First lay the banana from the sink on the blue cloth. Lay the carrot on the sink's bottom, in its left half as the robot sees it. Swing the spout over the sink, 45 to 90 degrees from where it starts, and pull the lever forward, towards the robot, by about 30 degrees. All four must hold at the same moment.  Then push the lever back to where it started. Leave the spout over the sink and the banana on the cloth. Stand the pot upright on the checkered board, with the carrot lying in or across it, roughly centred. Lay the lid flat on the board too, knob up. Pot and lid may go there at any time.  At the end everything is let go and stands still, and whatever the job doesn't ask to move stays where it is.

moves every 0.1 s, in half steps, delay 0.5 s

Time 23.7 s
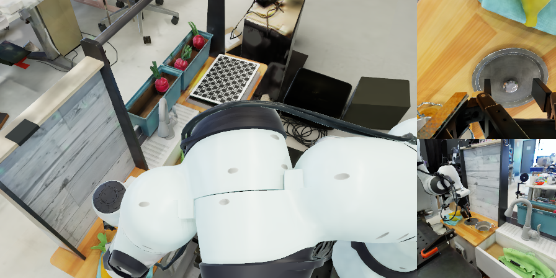C553 R447725340491597524406500467049e515578288

R500496500
R501496498
R503496500
R503496500
R503496500
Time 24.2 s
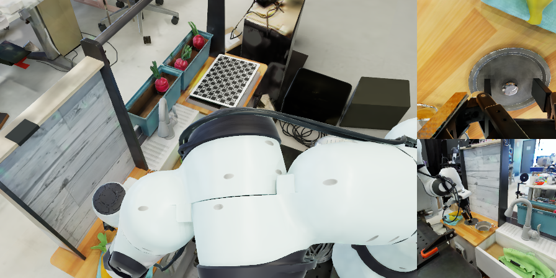C553 R446727341491596525406500465049e515580288

R503496500
R503496500
R504496498
R504498498
R503498497
R504498498498500499460
R504498498498500499460
R504498498498500499460
R504498498498500499465
R504498498500500500474
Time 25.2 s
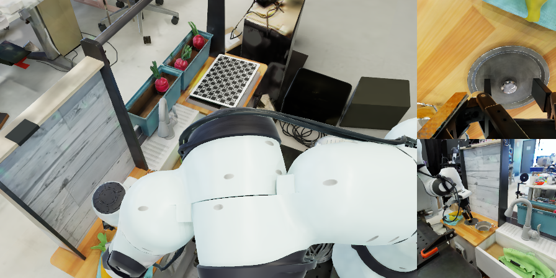C553 R445727341491596525406500466049e515580288

R503498500500502500482
R503498500500502500483
R503498500500500500483
hold
hold
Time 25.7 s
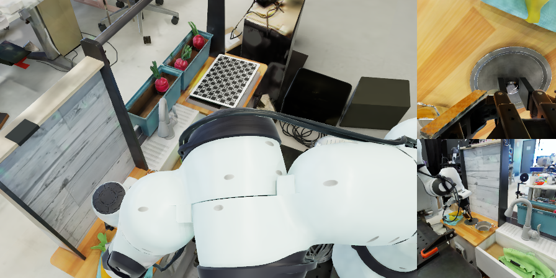C553 R446727341491597525406500465018e515580288

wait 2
R500480497
R498460499
R500440500
R501426498
R504424498
R507428498
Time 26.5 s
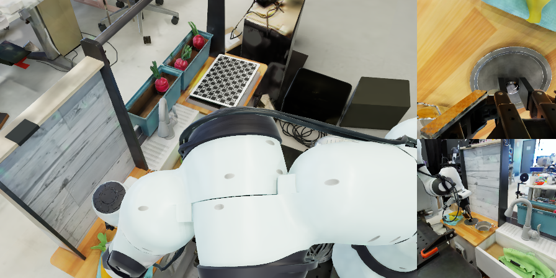C553 R446727341491597524406500466018e515578287

R508452499
R508474499
R507492501
R505500504
R502502504
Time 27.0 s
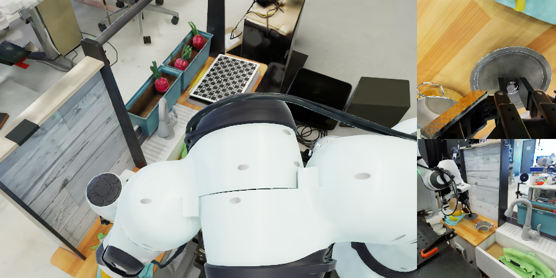C553 R445715341490596525406499466018e517572286

R499500504
R498500506
R496500505
R497500503
hold
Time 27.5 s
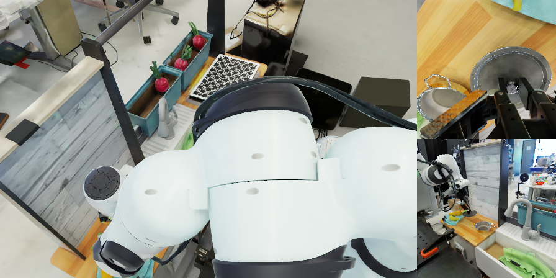C553 R446712340491597524406499466018e519567285

hold
hold
hold
hold
hold
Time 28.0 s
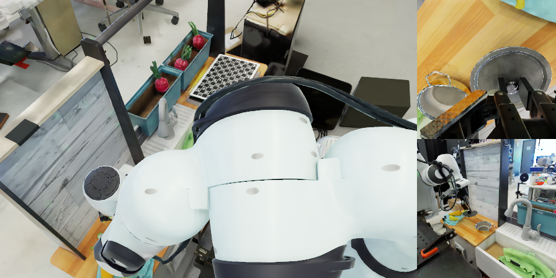C553 R446711341491597525406500465018e519567285

hold
hold
hold
R512500520
R527496540
R542494563
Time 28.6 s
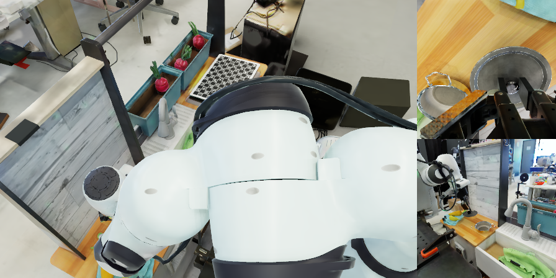C553 R446711341491597525406500465018e519567286

R555490578
R561484583
R562482576497496500490
R561480568496496502490
R559478564495496503490
R559480561495494503490
R559480561495494503490
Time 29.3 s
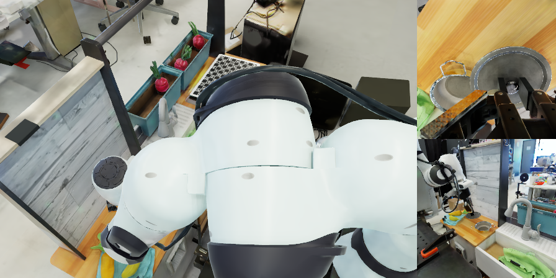C553 R453712352493596526405502468018e519566291

R559478564497494503490
R558478565497494503490
R556480564497494503490
R555480565497494503490
R554482567497494503490
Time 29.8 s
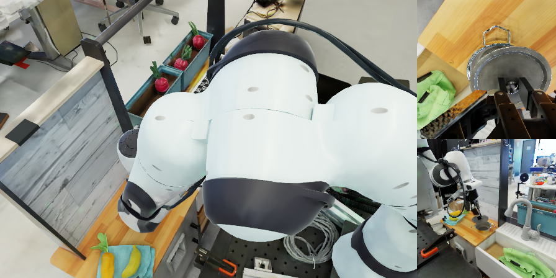C553 R464710367494597525405503468018e520562302

R553482569499494504490
R551482567499494504490
R550484569499494504490
R548484570499494504490
R547484572499494504490
